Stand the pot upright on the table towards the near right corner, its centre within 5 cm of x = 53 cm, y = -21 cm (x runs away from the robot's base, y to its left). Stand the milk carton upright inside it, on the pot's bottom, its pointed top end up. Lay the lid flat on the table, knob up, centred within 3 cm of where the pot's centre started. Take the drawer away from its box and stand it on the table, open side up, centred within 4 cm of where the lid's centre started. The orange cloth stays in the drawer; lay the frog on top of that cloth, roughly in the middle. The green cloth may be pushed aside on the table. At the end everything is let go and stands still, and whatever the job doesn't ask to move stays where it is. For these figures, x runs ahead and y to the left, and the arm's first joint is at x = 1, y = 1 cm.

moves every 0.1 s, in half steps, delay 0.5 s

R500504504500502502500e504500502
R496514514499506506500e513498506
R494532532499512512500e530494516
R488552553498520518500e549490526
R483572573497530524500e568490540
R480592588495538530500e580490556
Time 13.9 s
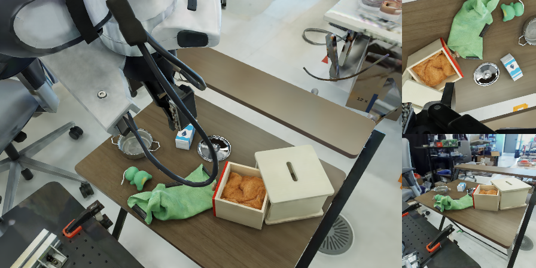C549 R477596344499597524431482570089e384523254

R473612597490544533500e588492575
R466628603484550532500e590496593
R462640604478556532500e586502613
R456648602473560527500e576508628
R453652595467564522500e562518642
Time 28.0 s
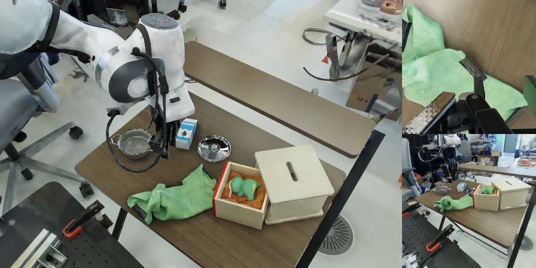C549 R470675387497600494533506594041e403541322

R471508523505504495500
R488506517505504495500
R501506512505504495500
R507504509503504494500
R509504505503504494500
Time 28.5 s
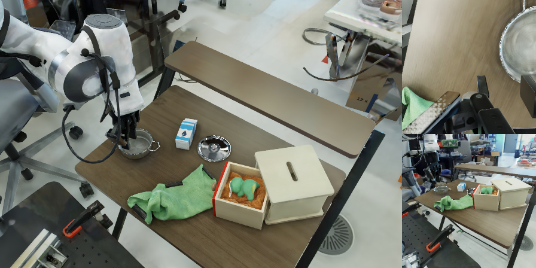C549 R444680398497600498531503595036e394540323

R509504505503504494500
R509504505503504494500
R509504505503502494500
R507504505503502494500
R506504503
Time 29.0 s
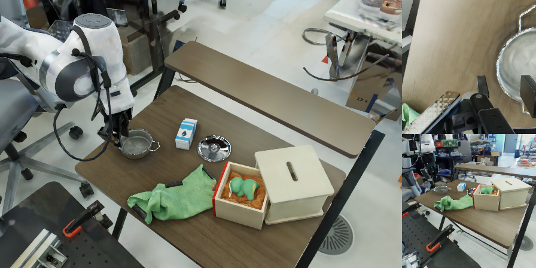C549 R441680399497600499532502595036e392540323

R506504501
R506504501
R506504501
R504504500
R502504502
hold
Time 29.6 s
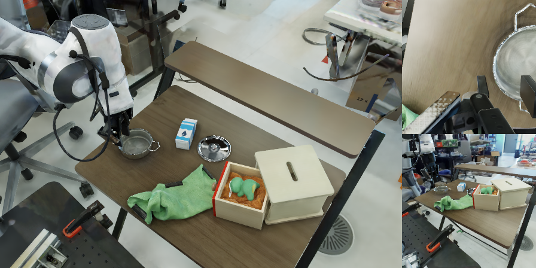C549 R441680400499600501533500594036e392540323

hold
hold
R502498504
R502498504
hold
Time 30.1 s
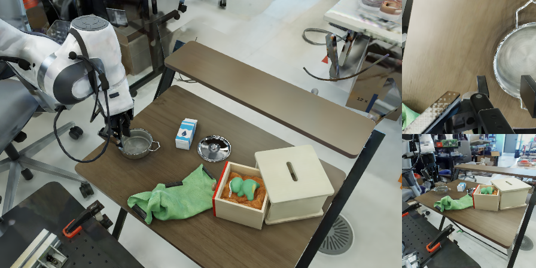C549 R442681399500600500533500594036e391541323

hold
hold
hold
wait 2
R505520505502502500500
R509540513506502499500
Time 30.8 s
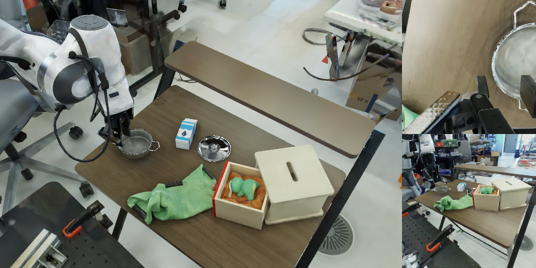C549 R442681400500600500533499594036e391541324

R511566511
R511586507504494498500
R510584503500492500500
R510572501500492500500
R504556500498490502500
R498546498496490502500
R496528500498490502500
R496514504500492502500
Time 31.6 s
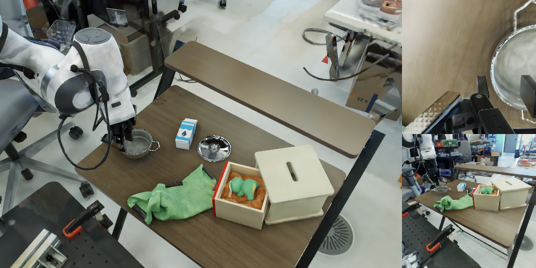C549 R443691400501600502535498594036e392546328

R498504504502494502500
R500500504502496502500
R500498504502496502500
R500498502502496502500
hold
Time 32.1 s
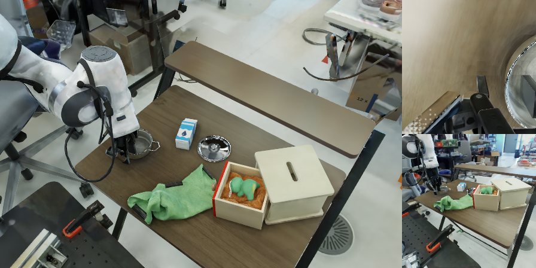C549 R443699399501600499532501595036e392551334

hold
hold
R498496502
R498496502
R498496500
R498496500
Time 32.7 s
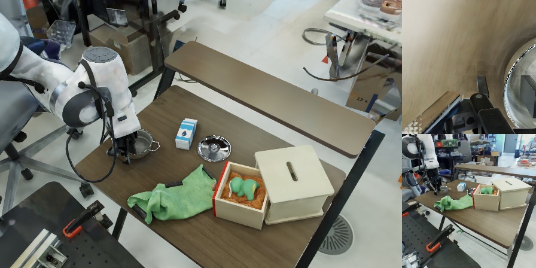C549 R443700399501600499530501595036e393552334

R498496498
R498496498
R498498498500500502464
R498498498500500502464
R498500496500500502468
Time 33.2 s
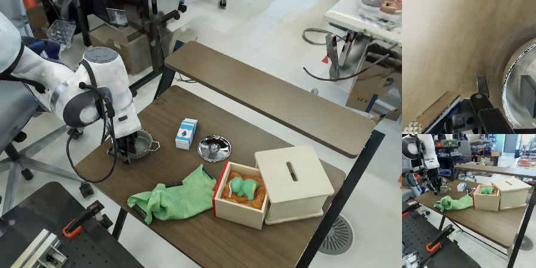C549 R443700400501600499530500595036e393552334

R498500496500500500478
R498500496500500500488
R497502494500500500493
R499504492498500500493
R499504494500500500494
R499504494
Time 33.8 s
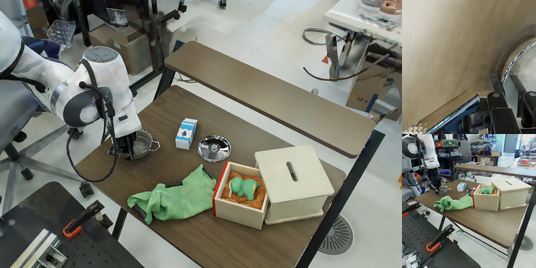C549 R443699400500600500530500595010e394552334

R499504494
R498504496
R498504498
R495476491496498502494
R492448483492494503494
R505402470492494503494
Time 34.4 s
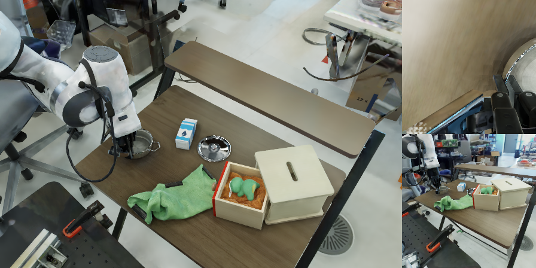C549 R443699400500600500530500595007e394551333

R522358464494494499494
R547342443
R564346421500498500494
R582374401502500500494
R597398391504500500494
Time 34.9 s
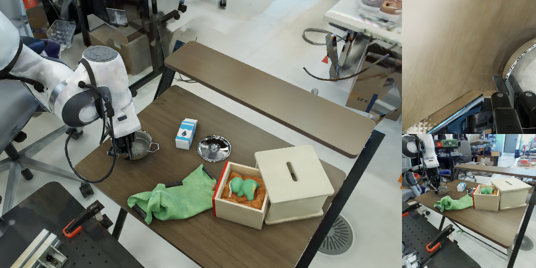C549 R443696398499600498528502596007e394548330

R602426383504496500494
R604444381504496500494
R605460379504494500494
R607466380504494500494
R612468382504494500494
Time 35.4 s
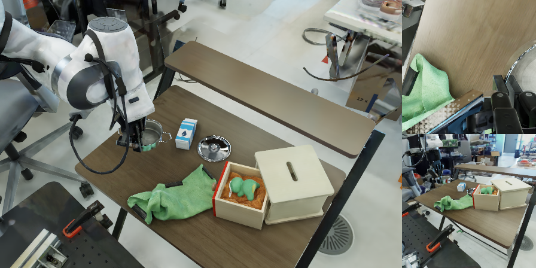C549 R455675387501600498526502597007e397536317

R618468385504494498494
R622468387502494496494
R622468385502492496494
R622470385500492496494
R624468384500492498494
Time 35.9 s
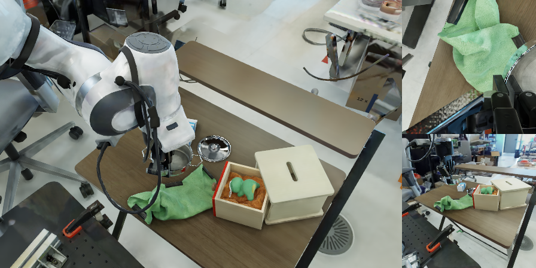C549 R475668362499600498524502597007e405529304

R626470390500492498494
R627474396500494498494
R612502416
R598532435496496498494
R573570464494496497494
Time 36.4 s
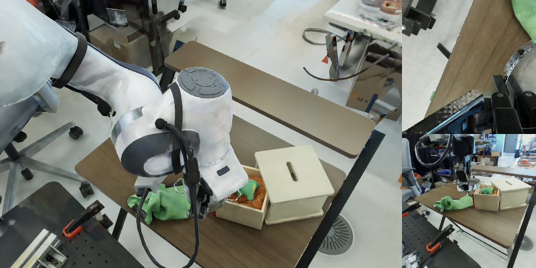C549 R496666337499600500520500598007e412528298

R556598484490496499494
R546616499490496497494
R544622503491498495494
R544614505493498493494
R544604503493498493494
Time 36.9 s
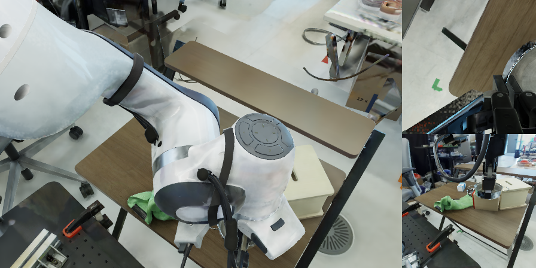C549 R512666318499600504518496598007e420530297

R544580503495498493494
R544560505497500494494
R543542507499500494494
R543534509
R541520509
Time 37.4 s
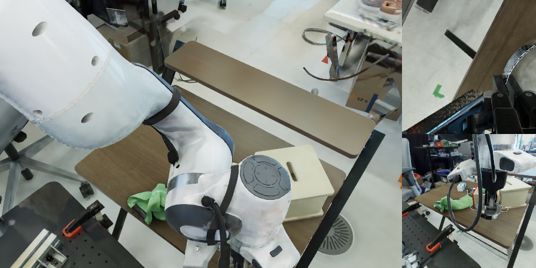C549 R513689316497600501517499599007e430542309

R539510509
R538504506
R536504506
R534504506
R530504505
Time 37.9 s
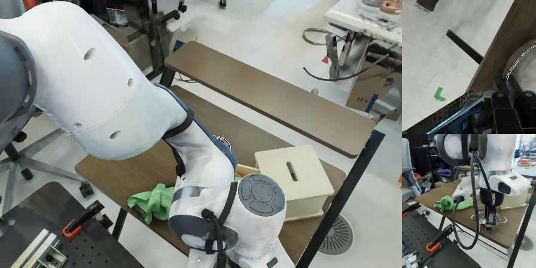C549 R513698316497600501517500599007e435548314

R520504504
R510502501
R502502498
R498502496
R496502496
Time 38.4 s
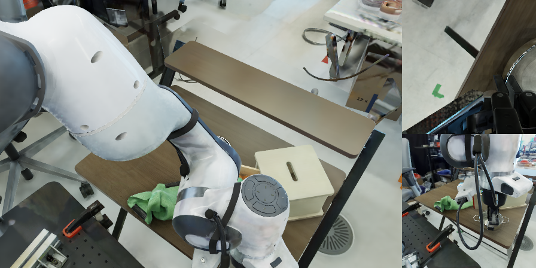C549 R517699317499600501516499599007e437550314

R496502496
R496502496
R496502496
R496502496
R496502496
R496502496
R496502496
R496502496498500502526
R496502496498500502526
R496502496498500502525
R500496502500500500514
R503488508502500498505
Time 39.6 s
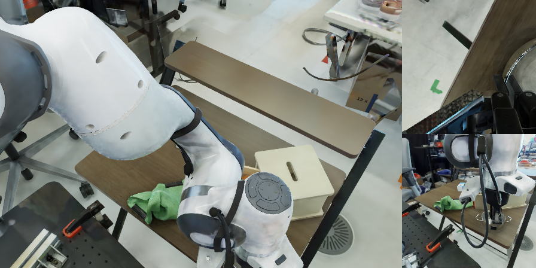C549 R519699317500600501516499599007e437551315

R505484513
R505484513
R503486510
R499488508
R497492506
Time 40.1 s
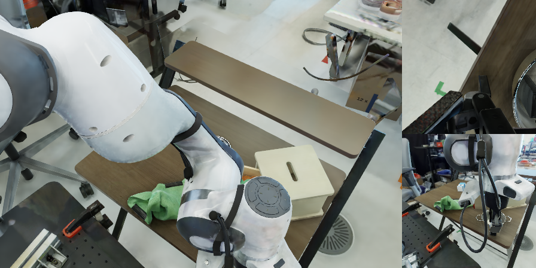C549 R518701315499600499516501599032e438552316

R496496502
R494500499
R484476496497498506500
R476450495497494510500
R475402511497492508500
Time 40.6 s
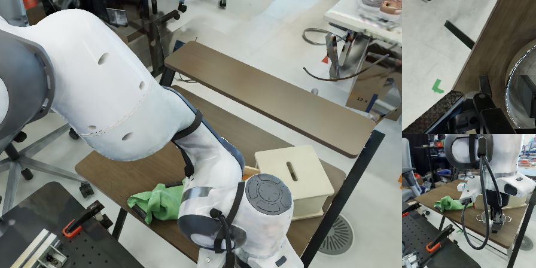C549 R519699317501600500516500599032e437551315

R476366529499492506500
R472356567502488504500
R465364597502484504500
R461394624502480504500
R463422641502478502500
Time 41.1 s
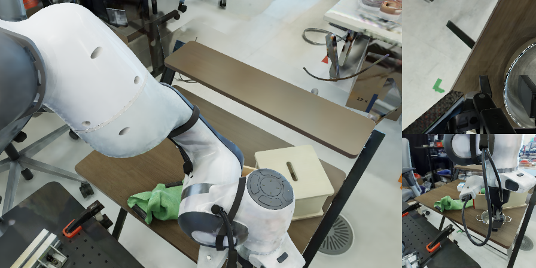C549 R518694316499600498513502599032e434548314

R472450652500476502500
R480468657498476500500
R485486663498474500505
R491496664496472500505
R497508665494470499500
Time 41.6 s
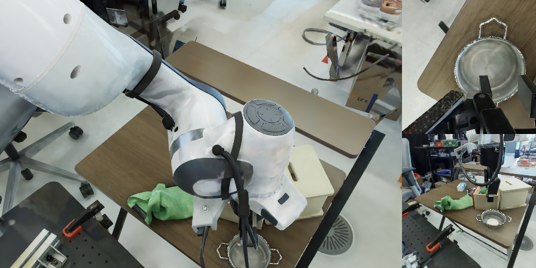C549 R515672332499600499503501600032e423538309

R501514667492470497500
R500520669492470497500
R498524671492470499500
R497540665492470499500
R498556659492472499500
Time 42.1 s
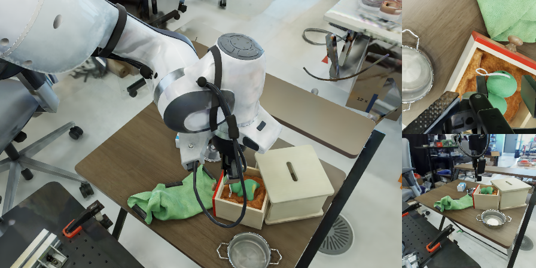C549 R507664367499600503484497599037e418539314

R503582627492476499500
R509604598492482501500
R515604558494490501500
R520594533496494504500
R520566518
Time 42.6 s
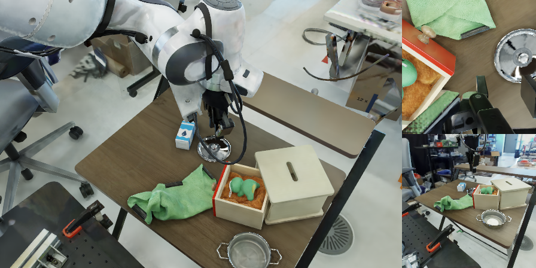C549 R502665398500600503465497594037e418549326

R516540516
R512524518
R506518517
R504518515
R503520512
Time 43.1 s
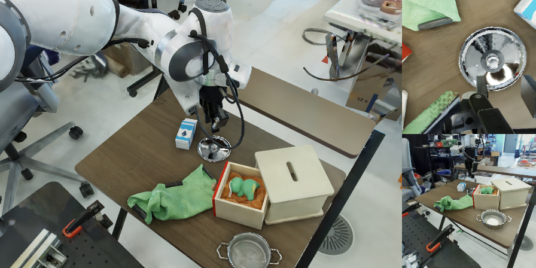C549 R502678408501600499459502591037e420561334

R503520508
R504516504
R502510502
hold
hold
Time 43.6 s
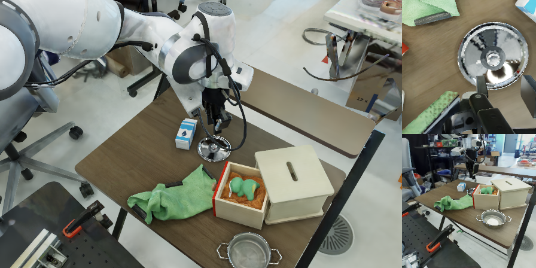C549 R503679409501600500459501591037e422563335

R498494500
R498496500
R498498498
R498498496
R498498496
